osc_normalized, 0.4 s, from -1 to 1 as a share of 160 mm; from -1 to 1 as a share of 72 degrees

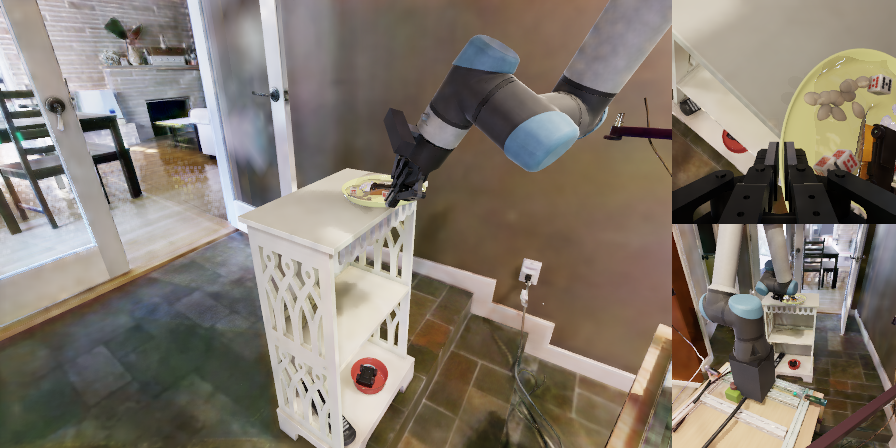R 549 110 46, 53 4 -85, 74 -52 43, 4. Camera 148 585 278, 70 -57 -42, -64 -76 -4

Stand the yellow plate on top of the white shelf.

[0.036, -0.017, -0.007, 0.004, -0.002, 0.014, 1.00]
